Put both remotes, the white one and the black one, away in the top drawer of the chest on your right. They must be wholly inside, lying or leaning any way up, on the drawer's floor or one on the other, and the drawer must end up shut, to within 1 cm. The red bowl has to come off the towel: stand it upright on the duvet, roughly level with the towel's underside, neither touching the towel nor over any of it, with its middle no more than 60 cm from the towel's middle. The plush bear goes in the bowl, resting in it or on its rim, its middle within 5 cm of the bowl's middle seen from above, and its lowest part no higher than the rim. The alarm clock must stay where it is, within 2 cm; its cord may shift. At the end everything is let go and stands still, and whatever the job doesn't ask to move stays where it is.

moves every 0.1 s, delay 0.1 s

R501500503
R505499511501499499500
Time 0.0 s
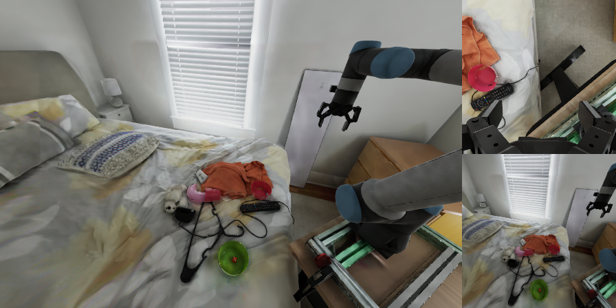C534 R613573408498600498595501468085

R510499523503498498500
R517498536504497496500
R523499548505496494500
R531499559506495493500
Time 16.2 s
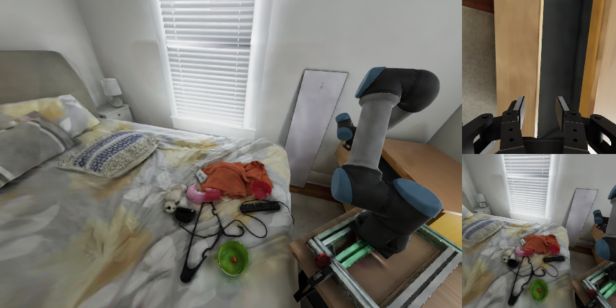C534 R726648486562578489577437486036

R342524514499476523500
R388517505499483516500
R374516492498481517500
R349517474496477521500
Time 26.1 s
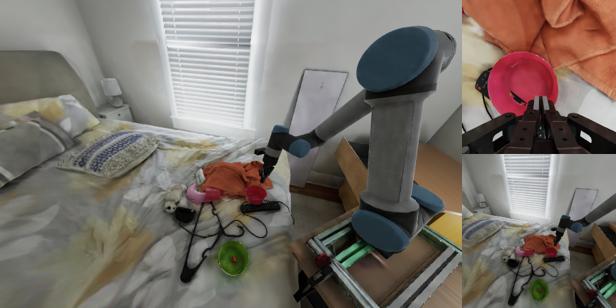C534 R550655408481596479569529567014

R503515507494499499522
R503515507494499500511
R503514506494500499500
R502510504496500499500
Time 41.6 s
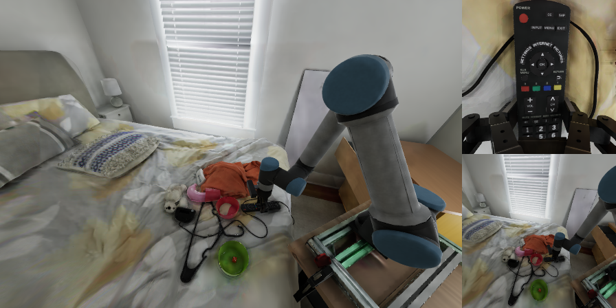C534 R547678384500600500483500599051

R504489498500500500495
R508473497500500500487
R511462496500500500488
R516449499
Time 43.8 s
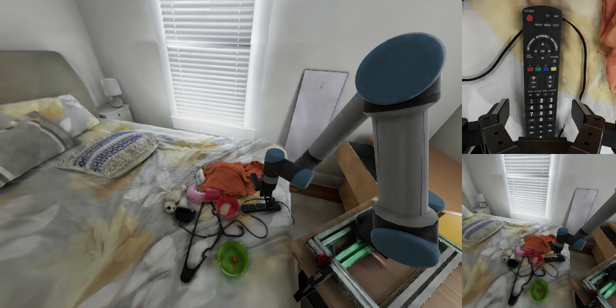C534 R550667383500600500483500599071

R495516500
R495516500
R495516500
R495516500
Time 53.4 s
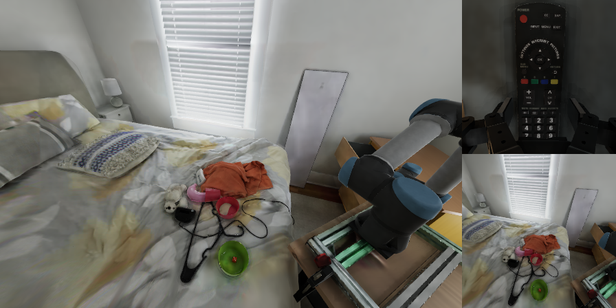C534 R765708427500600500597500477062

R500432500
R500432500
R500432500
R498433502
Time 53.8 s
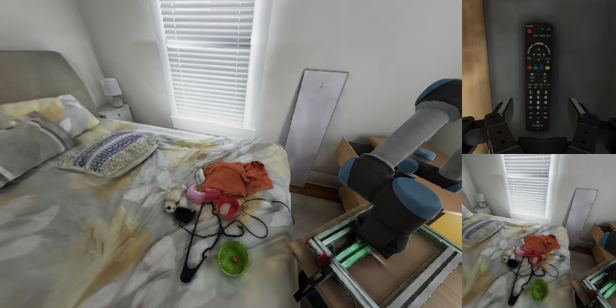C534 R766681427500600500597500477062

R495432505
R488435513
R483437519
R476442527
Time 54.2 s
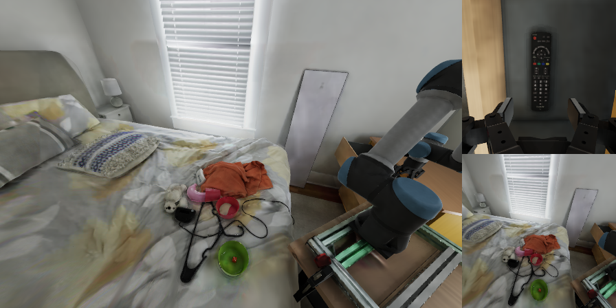C534 R762658431500600500597500477062

R474445531
R472447535
R473447536
R473446536
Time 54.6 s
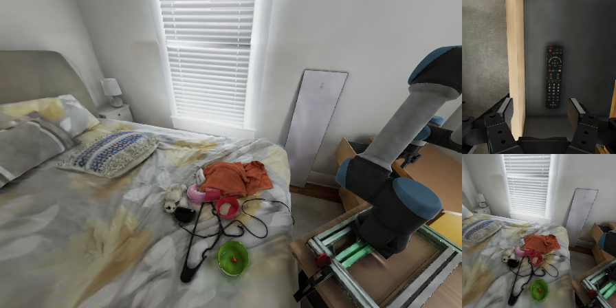C534 R754642441500600500597500477062

R473446536
R483464523
R492483510
R499497500
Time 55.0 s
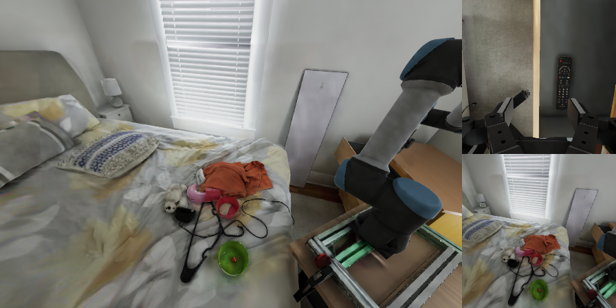C534 R746626451500600500597500477062

R499498500
R499498500
R499498500
hold
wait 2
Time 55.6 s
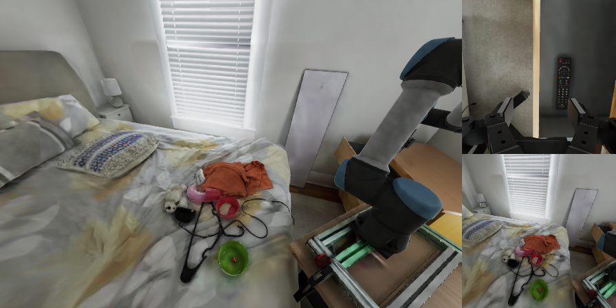C534 R746626451500600500597500477062

hold
R498500502
R493500510499499500500
R486501523
R476502537499497499500
R467503548499497499500
R455504558499496498500
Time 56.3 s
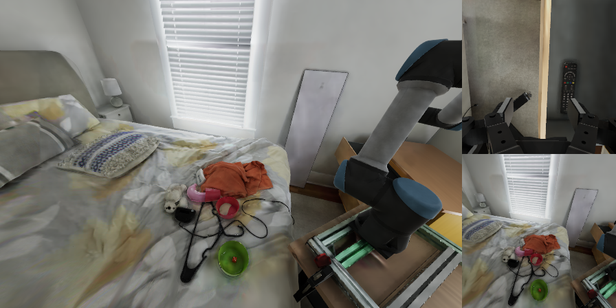C534 R738626463501600499598499480062

R444505567498496498500
R430506573498495498500
R416507577498495497500
R400508578499495497500
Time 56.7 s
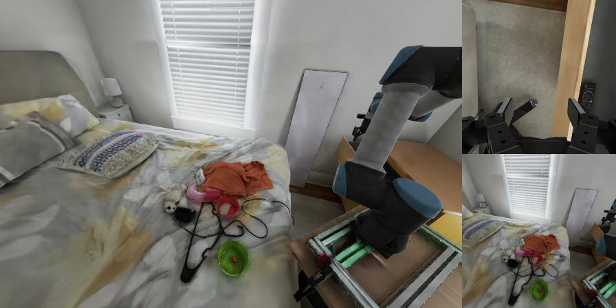C534 R713627488504600497599495486062

R385510577500494496500
R369511572500493496500
R354513564501493495500
R403510537500496497500
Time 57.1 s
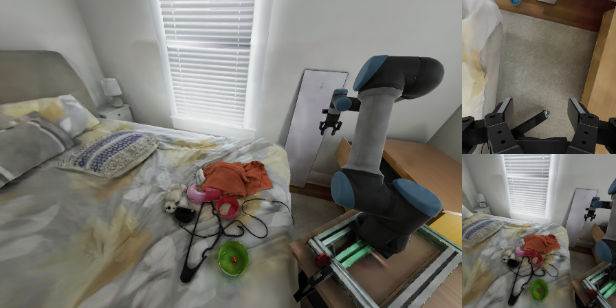C534 R667630514510599498599490494062

R394511530501496497500
R370512525501495497500
R384511521502495497500
R379512509502495497500
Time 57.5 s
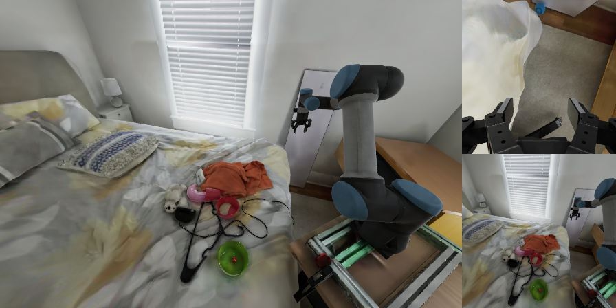C534 R629633522513599500599487498062

R358514498503494497500
R375512498502495498500
R374514483503495498500
R357516468504495498500
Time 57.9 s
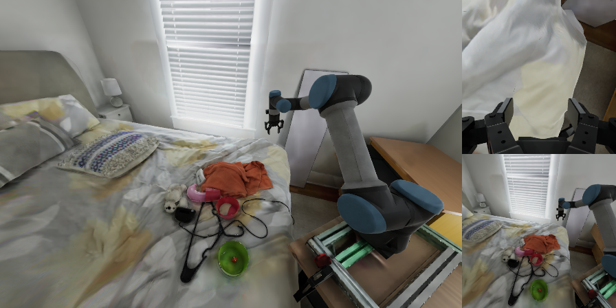C534 R583636521516599505599483504062

R373514470504495498500
R377514458503495498500
R365516439504494498500
R381514446504495499500
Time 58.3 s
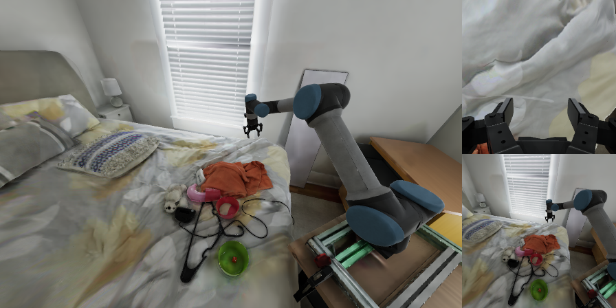C534 R530641504519598512597480511062

R390515435504495500500
R383517418505495500500
R398515427504495500500
R409515420504495500500
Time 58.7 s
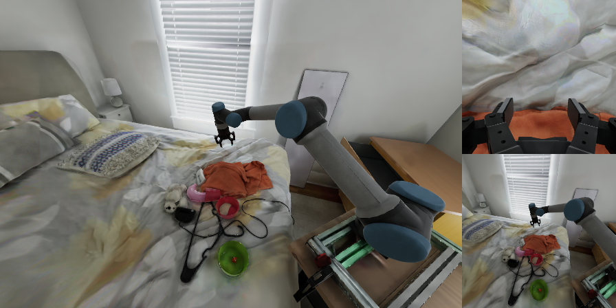C534 R493645480518597518597480515062

R407516405504495501500
R418514416504496501500
R431515416503496501500
R432515405504495501500
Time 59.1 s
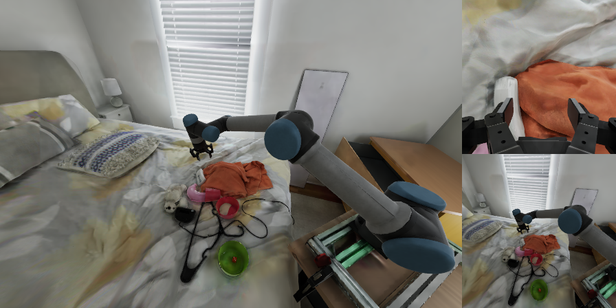C534 R464649450515596523596480519062

R441513416503496501500
R453513420503497502500
R455513415503497502500
R446516391504495503500
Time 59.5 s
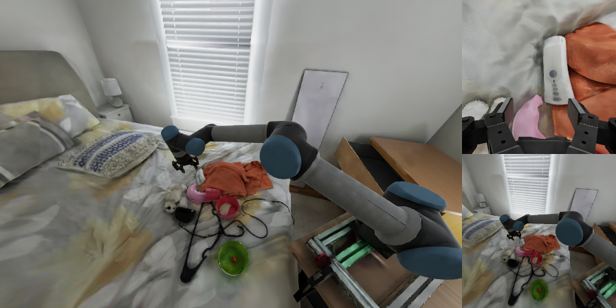C534 R441653414511595529595482524062

R459514406503496502500
R471512423502497502500
R480510443
R489508466501499501500
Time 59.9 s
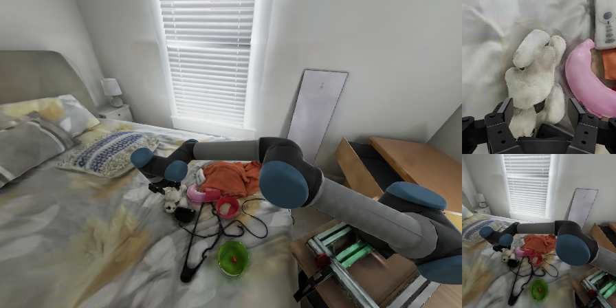C534 R429657383507594532595483527062

R496505486
R500504497
hold
hold
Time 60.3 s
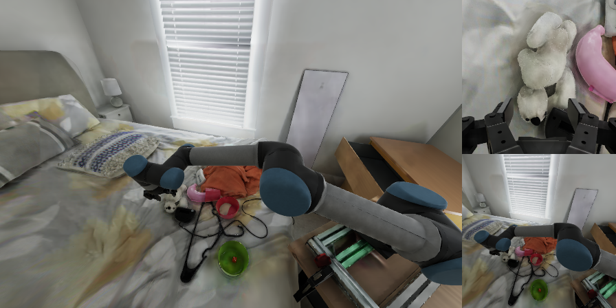C534 R428658380507594533595484527062

hold
R500507500
R500513500
R500518499500499499500
R501519499
R501520498
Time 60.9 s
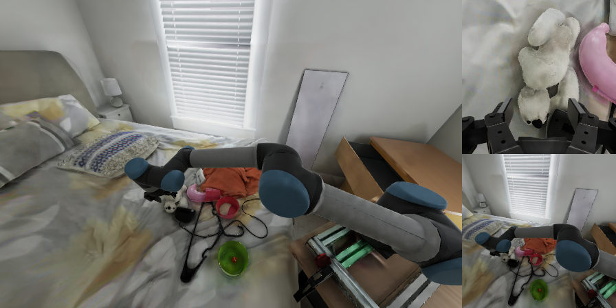C534 R428661380507594533595483528062

R501516499
R501517499
R501517499
R501518499
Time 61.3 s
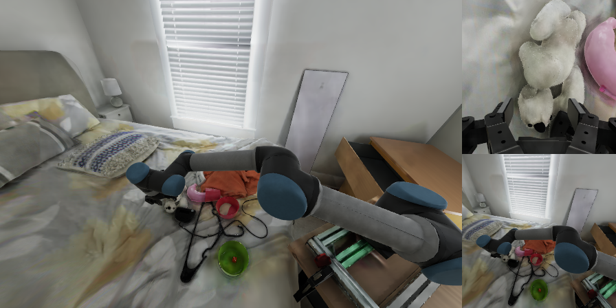C534 R428667380507594533595483528062

R501516499
R500514500
R500513500
R500512500
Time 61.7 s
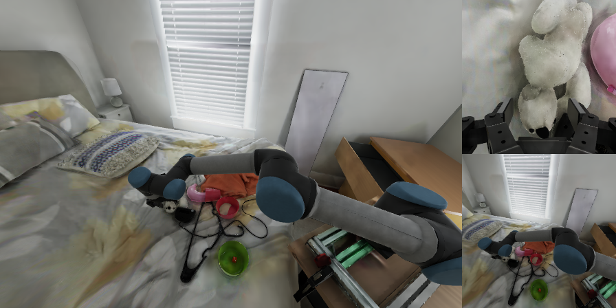C534 R428672379507594533594483528062

R501511500
R500510500
R500509500
R501509500
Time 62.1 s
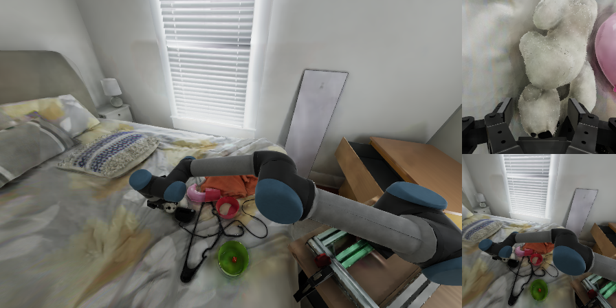C534 R428674380507594533595483528062

R501509500
R501507500500500500460
R501505500500500500460
R501503500500500500460
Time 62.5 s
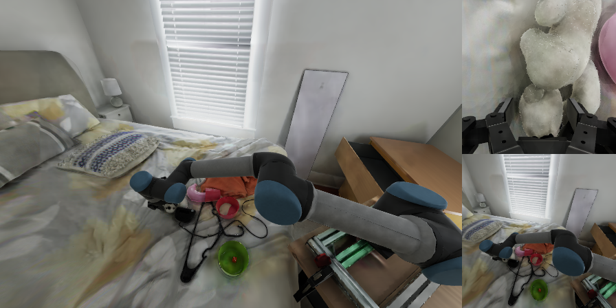C534 R428676379507594533595483528046

R500501500500500500460
R500501500500500500461
R501501500500500500461
R500501500500500500461
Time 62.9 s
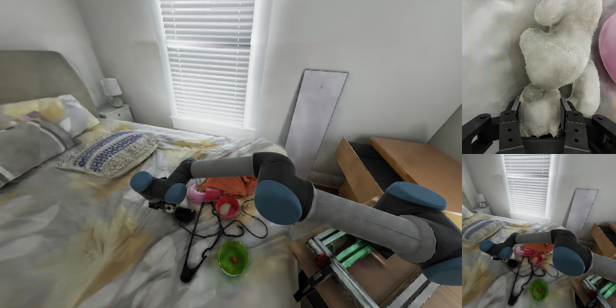C534 R428676380507594533595483528039

hold
hold
hold
hold
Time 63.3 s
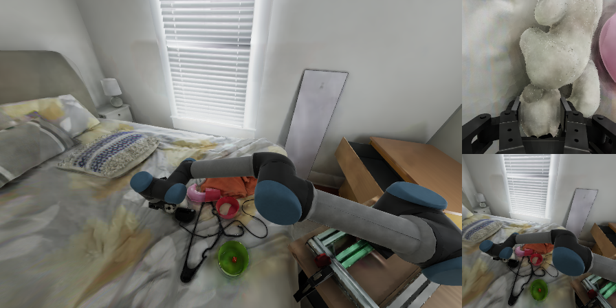C534 R428676380507594533595483528039

R500498500
R499495500
R499490500
R498485501
R498488501
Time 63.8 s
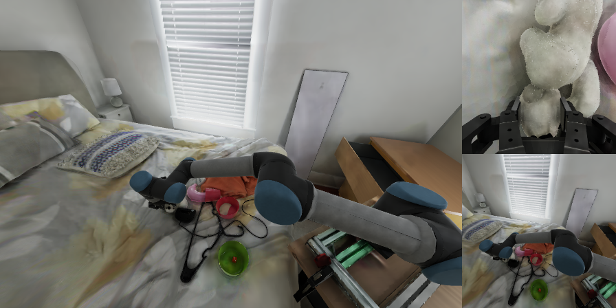C534 R428675380507594533594483528039

R498492500
R498495500
R498495500
R498495501
R498496501
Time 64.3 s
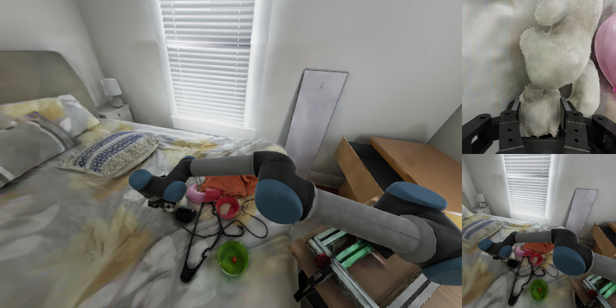C534 R428673380507594533594483528039

R499497500
R499497500
hold
hold
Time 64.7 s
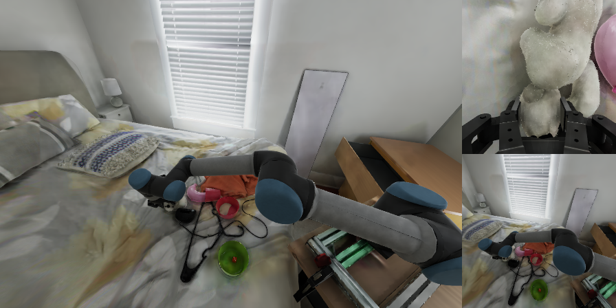C534 R428672380507594533595483528039

hold
hold
R498479501
R496458501
R505440499
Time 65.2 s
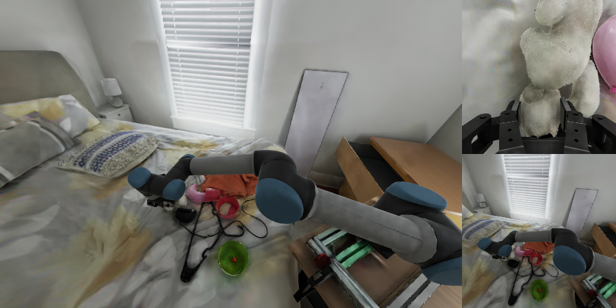C534 R427666380507594533595483528039

R514437496
R526437492
R531441490
R522463493
